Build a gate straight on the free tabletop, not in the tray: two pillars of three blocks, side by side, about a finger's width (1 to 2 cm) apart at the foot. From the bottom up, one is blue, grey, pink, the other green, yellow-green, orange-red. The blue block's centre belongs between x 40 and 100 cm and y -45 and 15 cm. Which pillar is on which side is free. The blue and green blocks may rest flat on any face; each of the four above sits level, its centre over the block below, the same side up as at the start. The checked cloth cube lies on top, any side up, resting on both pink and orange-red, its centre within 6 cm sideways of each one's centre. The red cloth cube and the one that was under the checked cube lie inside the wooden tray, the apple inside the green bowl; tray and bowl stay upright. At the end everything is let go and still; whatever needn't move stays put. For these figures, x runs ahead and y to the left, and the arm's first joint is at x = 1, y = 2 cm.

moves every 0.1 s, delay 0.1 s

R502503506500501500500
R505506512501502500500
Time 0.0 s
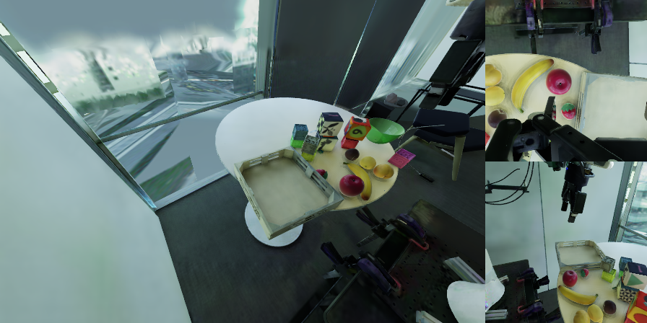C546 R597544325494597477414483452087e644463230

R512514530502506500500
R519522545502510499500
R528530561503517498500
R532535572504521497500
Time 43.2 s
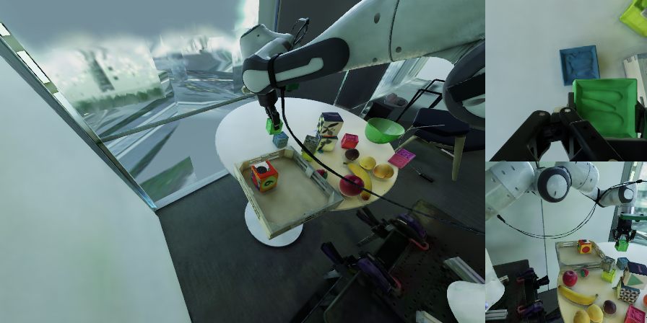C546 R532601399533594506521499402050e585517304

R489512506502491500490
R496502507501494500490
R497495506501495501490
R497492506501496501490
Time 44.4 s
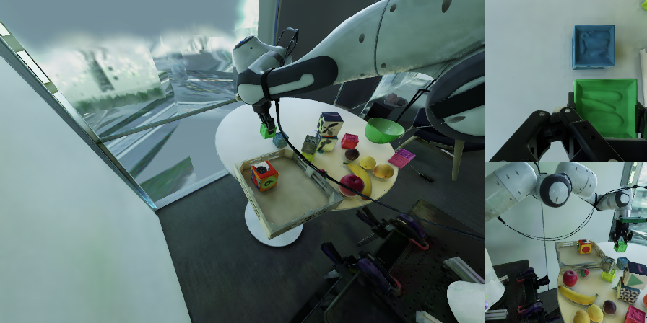C546 R528606400532594510531500405050e583521304

R501499498
R501499499
R502499499
R502499499
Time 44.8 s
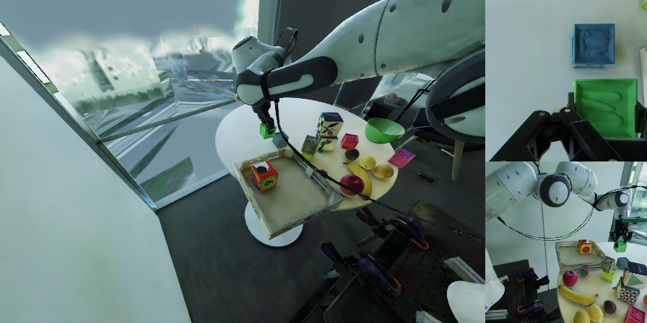C546 R527605400533594511532500405050e582521303

R502499499
R501499499
R501500498
R501500498
R501500498
R502506498
R502512498
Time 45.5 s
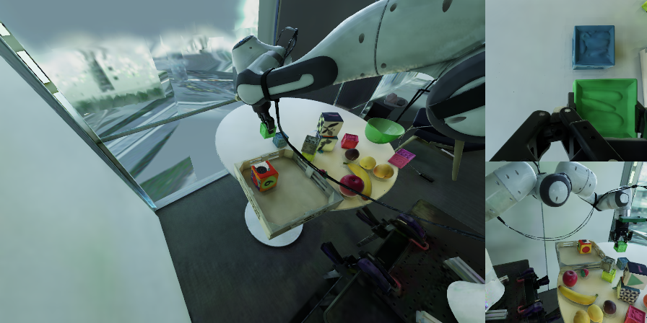C546 R528605400533594511532500405050e582520303

R502522498500500501490
R502530499
R502535499
R503537500
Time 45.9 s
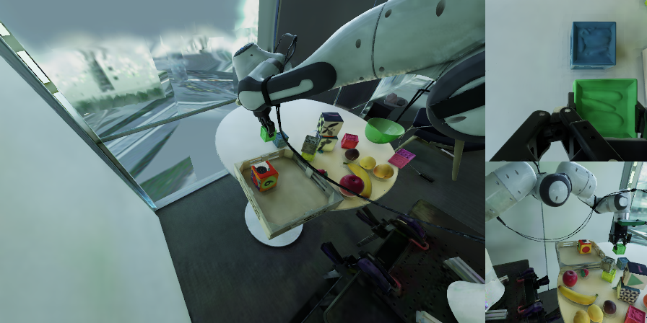C546 R529611399533594511533499406050e582521303

R501533501
R500530503
R499524504
R498520505
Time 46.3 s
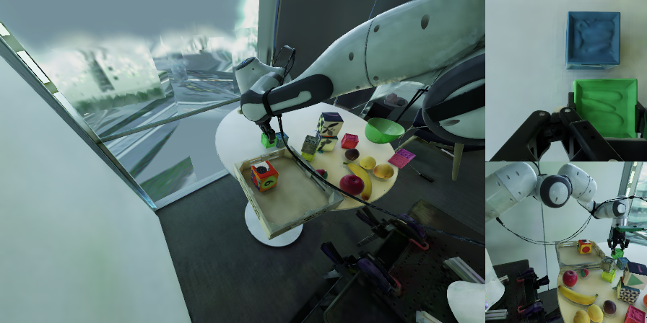C546 R530619398533594510533498406050e582522304

R497515505
R497511505
R497508505
R497506506
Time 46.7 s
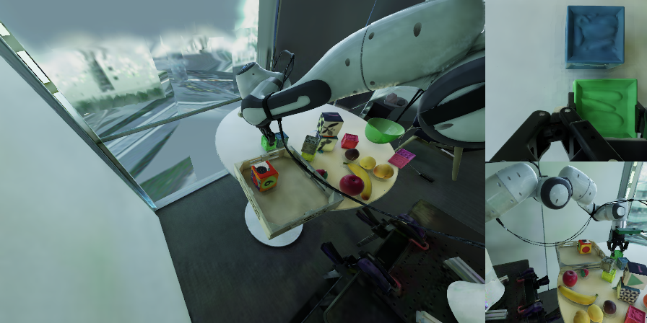C546 R530622398533594510533498406050e582523304

R497506505
R497506505
R497506505
R498505505
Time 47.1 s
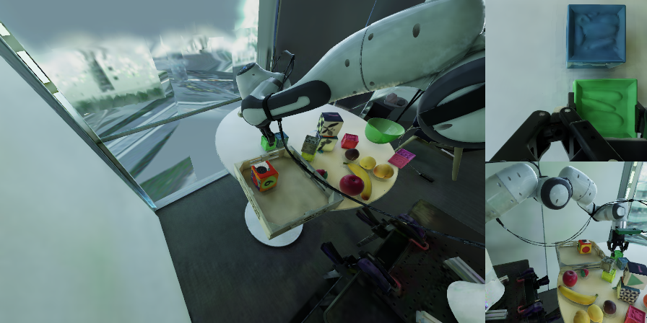C546 R530622398533594511532499405050e582523304

R498503504
R497501503
R497499502
R497499500
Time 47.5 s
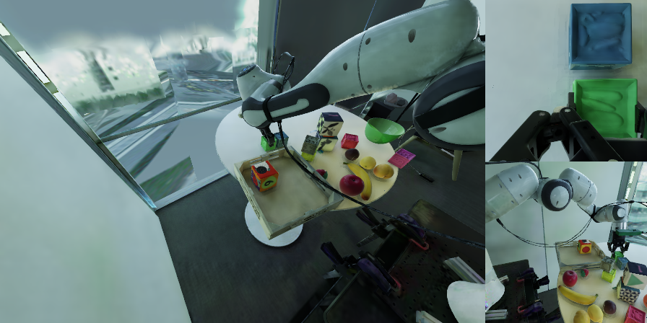C546 R530623399532594511532500405050e582524305

hold
hold
R501500498
R502500498
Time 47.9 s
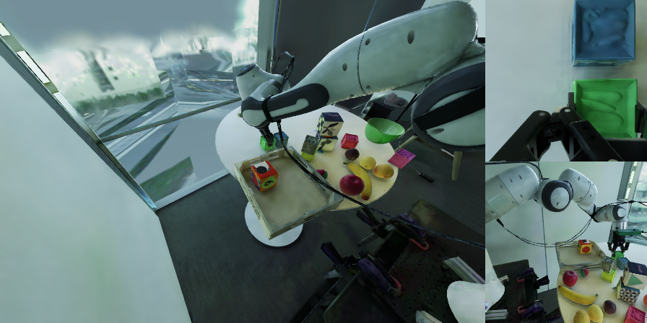C546 R529623399532594511532501405050e582525305

R502500499
R502499499
R501499498
hold
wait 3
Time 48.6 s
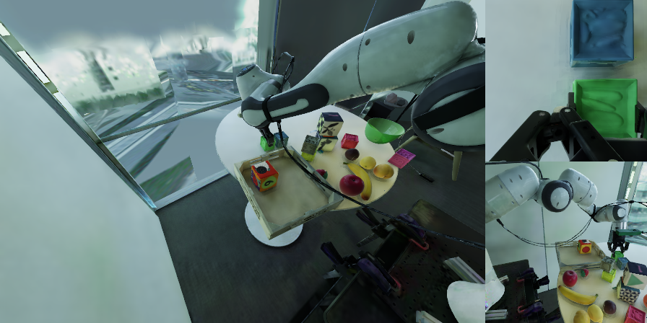C546 R529623399532594511532500405050e582525305

hold
R500499500500499500530
R501499500500499500530
R500499500500499500530
R500500500500499500522
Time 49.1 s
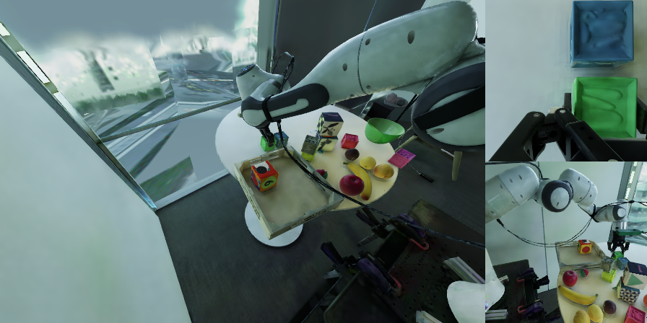C546 R529623399532594511532500405063e582525305

R500500500500499500513
hold
hold
hold
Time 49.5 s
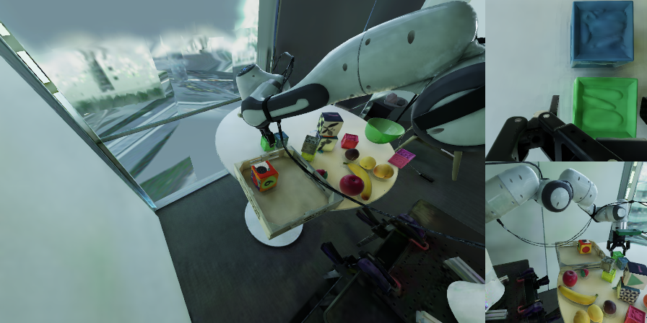C546 R529623399532594511532500405080e582525305

hold
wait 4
R500493499
R500486499
R501476499
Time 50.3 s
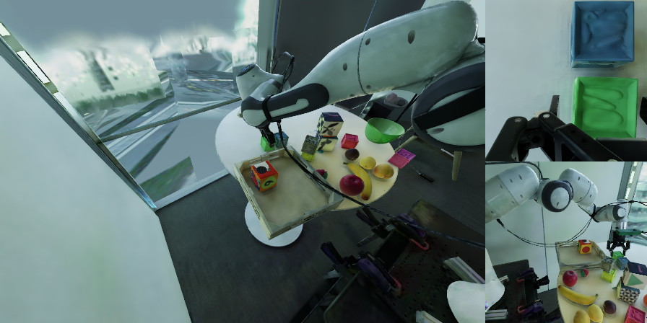C546 R529623399532594511533500405080e582525305

R503468497
R513464491499511501500
R524462484498521501500
R532466478497536504500
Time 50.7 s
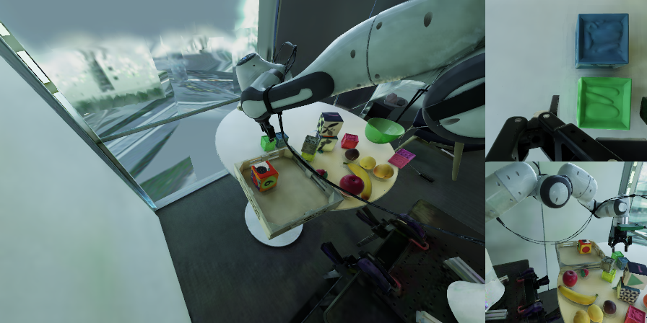C546 R529614400531594512530502405080e583520304

R536470475497545506500
R537476475498551508500
R536480475499553508500
R534482473500554508500
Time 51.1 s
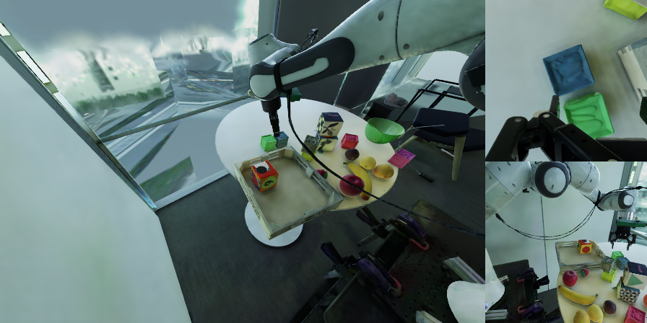C546 R537606397527596500490502400080e588511303

R532483473500555507500
R529484474502555507500
R528484475503555507500
R528485475505555506500
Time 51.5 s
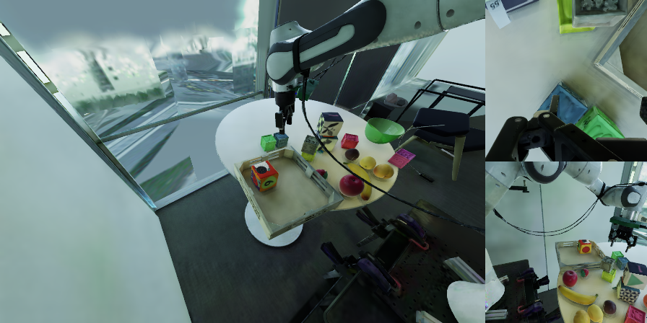C546 R546601392517598489442501419080e595500301

R528485475505555506500
R529484474506555505500
R530484474506555504500
R532484473507555503500
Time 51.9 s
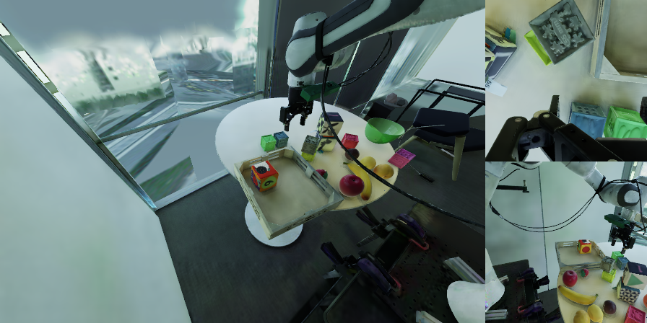C546 R553597388507599489409502458080e600489294

R532484472507555503500
R534487470507554502500
R537491468507554501500
R530500472506544501500
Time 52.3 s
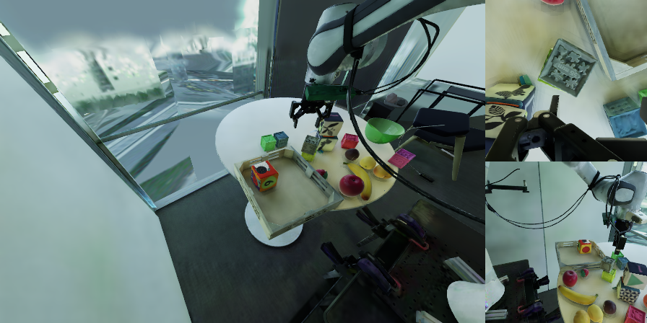C546 R563593383502600495400502509080e606479285

R522508477504534501500
R512508484502522501500
R506505491501514501500
R502501496501508501500
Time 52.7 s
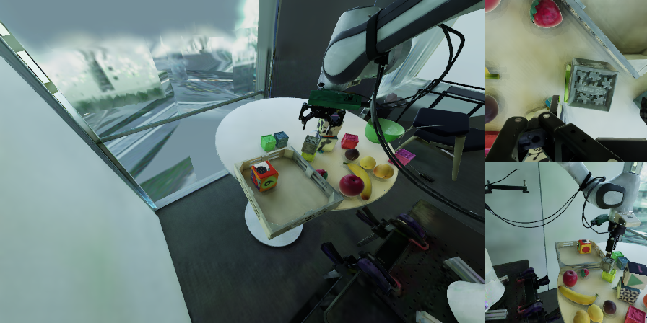C546 R569595378502600499408502538080e609474279

R500498498501506501500
R500496499501505501500
R501496499500505501500
R501497499500504501500
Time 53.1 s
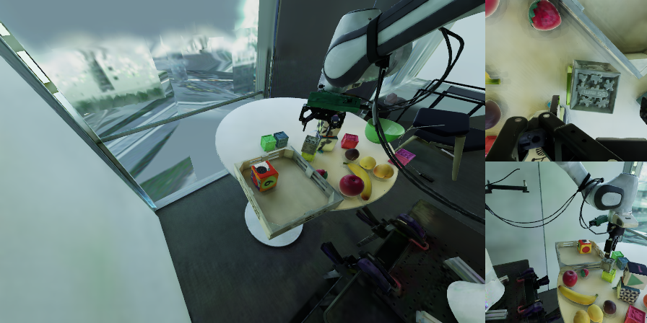C546 R569595377502600500409502541080e609474279

R500498499
hold
hold
hold
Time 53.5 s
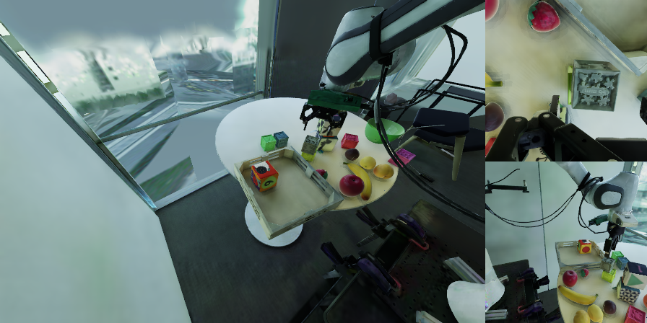C546 R570594377501600500410501544080e609473278

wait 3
R500510501
R500519501500502500500
R500533502
R500545503500502500500
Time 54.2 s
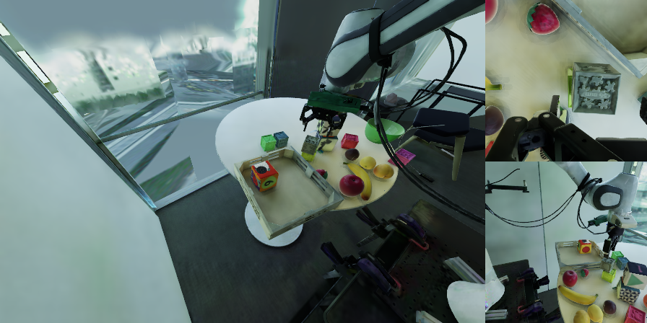C546 R570596376500600500411500545080e609474278

R499547504
R498543504
R497529504
R497516505
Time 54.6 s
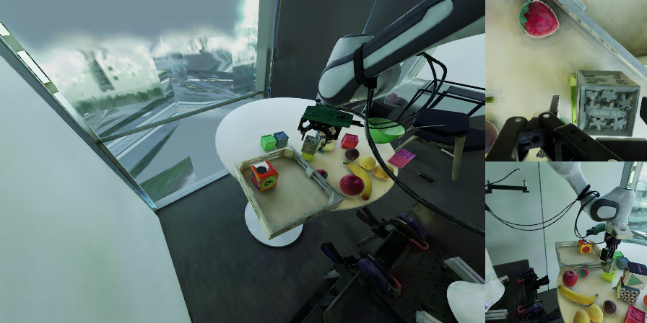C546 R570608376501600500412501548080e606477282

R497507505
R496503505
R496502505
R496502504
R497502504
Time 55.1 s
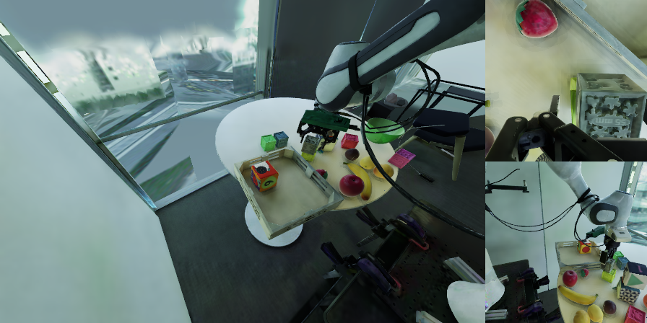C546 R570610376501600500412501548080e605478283

R498502504
R499502505
R500502504
R500502503
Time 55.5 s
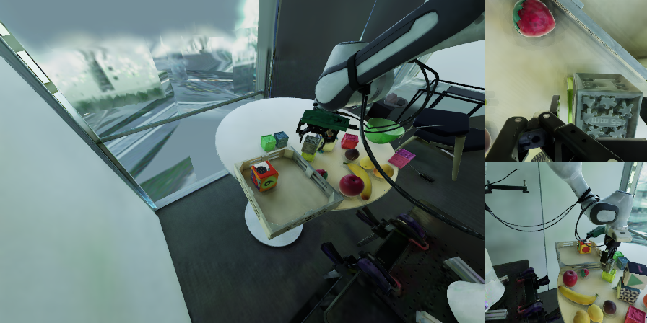C546 R570610377500600500411500546080e605478284

hold
hold
hold
R500499498
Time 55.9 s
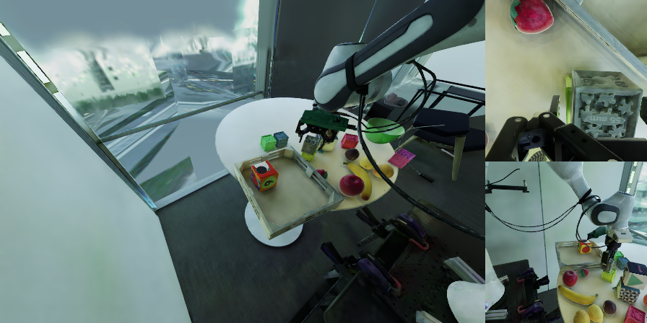C546 R569611378500600500411500546080e604479285

R501499498
R501499498
R501499498
R501499498
R501499498
R501499498
R501499498500501500460
R501499498500501500460
R501499498500501500460
R501499498500501500460
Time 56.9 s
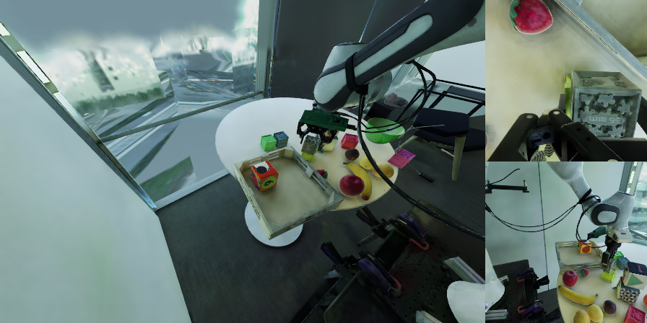C546 R569611378500600500411500546062e604479285

R501499498500501500460
R501500498500501500460
R501500498500500500460
R501500498500500500460
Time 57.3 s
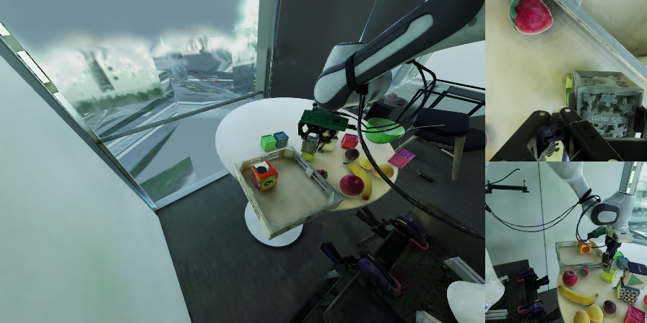C546 R569611378500600500411500546050e604479284

R501500498
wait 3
R500495499
R500490500
R500483500
R500476500
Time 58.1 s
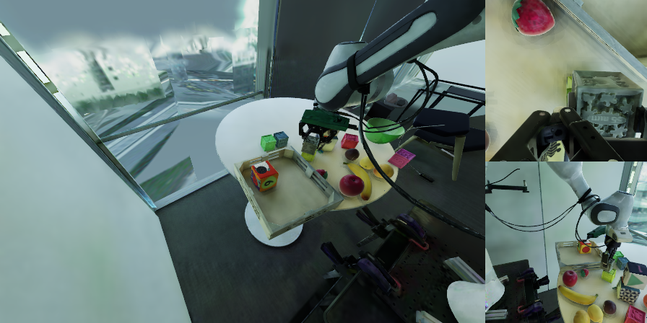C546 R570610377500600500411500547050e605478284

R495469507500503499490
R489464514500506499490
R475466532500520498490
R462470548500532498490
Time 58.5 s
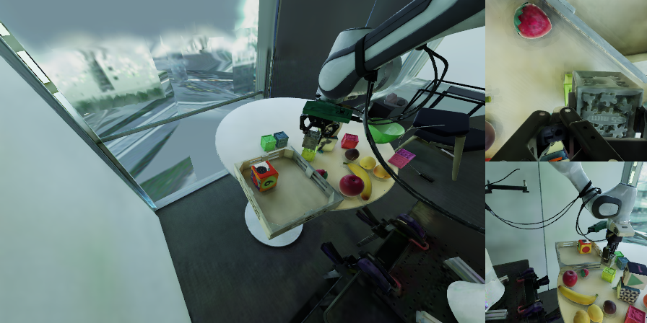C546 R568602378498600499414499551050e606477282

R452481559500542497490
R446492567500548497490
R447509567500545497490
R450521565500539497490
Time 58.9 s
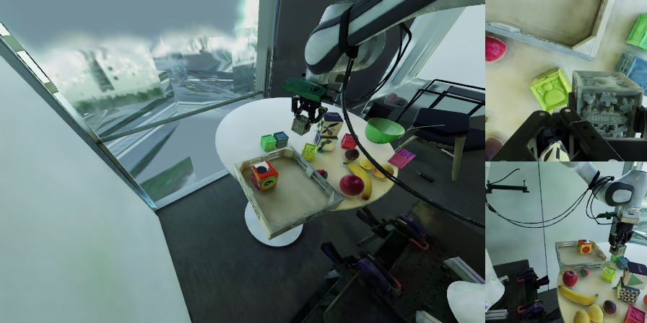C546 R557592390497600499442499581050e601482286

R463536551500526496490
R474546538500515497490
R484545526500507497490
R490538518500503498490
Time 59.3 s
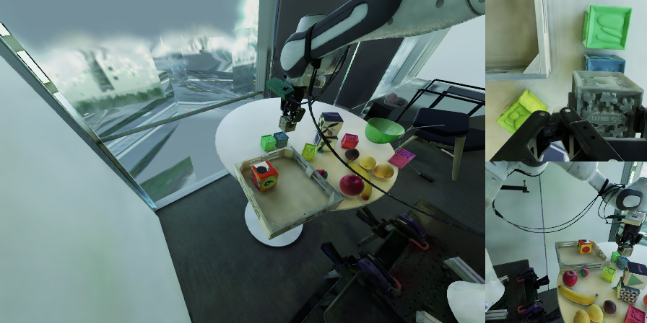C546 R548600401499600499466500594050e593494295

R493527516
R493519515
R494512514
R494508513
